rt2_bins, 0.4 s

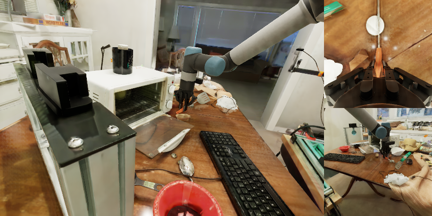R 615 -210 25, 0 0 -100, -95 32 0, 17. Camera 481 553 378, 28 -85 -44, -93 -36 11

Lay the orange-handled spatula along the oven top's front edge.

0 127 128 144 128 129 128 255
